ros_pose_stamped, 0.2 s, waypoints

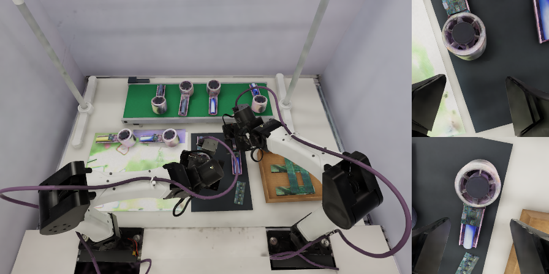R 317 -124 83, 51 11 -86, 22 -98 0, 78. L 207 17 79, 68 -18 -71, -27 -96 -1, 78. Camera -113 9 851, 52 0 -86, 2 -100 2
right_pose: {position: {x: 0.3168, y: -0.1242, z: 0.0830}, orientation: {x: -0.957, y: -0.107, z: -0.267, w: 0.030}}
right_gripper: {position: 0.0782}
left_pose: {position: {x: 0.2068, y: 0.0168, z: 0.0793}, orientation: {x: 0.916, y: -0.127, z: 0.378, w: 0.048}}
left_gripper: {position: 0.0783}

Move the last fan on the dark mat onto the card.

right_pose: {position: {x: 0.3267, y: -0.1188, z: 0.0910}, orientation: {x: -0.932, y: -0.145, z: -0.330, w: 0.047}}
right_gripper: {position: 0.0788}
left_pose: {position: {x: 0.2286, y: 0.0173, z: 0.0934}, orientation: {x: 0.919, y: -0.144, z: 0.358, w: 0.081}}
left_gripper: {position: 0.0789}
